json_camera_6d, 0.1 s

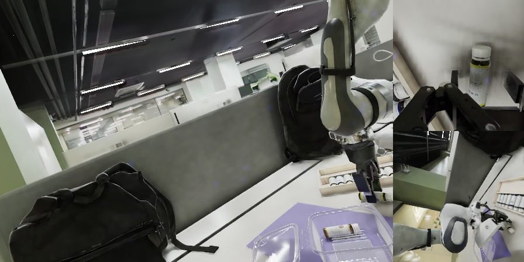R 507 180 689, 36 93 7, -71 32 -63, 56. Camera 418, -36 -93 -7
{"arm": {"position": [0.507, 0.180, 0.689], "rotation": [0.607, -0.182, -0.774, -0.708, 0.319, -0.630], "gripper": 0.056}}

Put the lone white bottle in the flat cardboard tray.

{"arm": {"position": [0.508, 0.180, 0.690], "rotation": [0.608, -0.181, -0.773, -0.707, 0.318, -0.631], "gripper": 0.052}}
